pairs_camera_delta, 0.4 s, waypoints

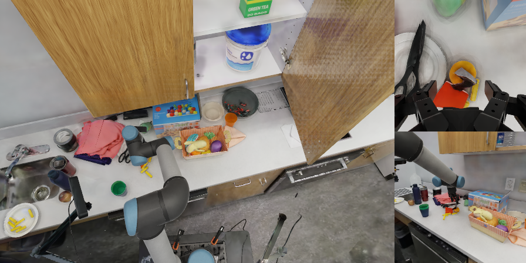R -323 94 1462, 1 31 95, 100 3 -2, 72. Camera 1431, 0 -47 -88

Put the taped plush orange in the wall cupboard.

position x=+8 y=+21 z=+56 rotation rx=-2.0 ry=-1.8 rz=-2.8 grip=+1
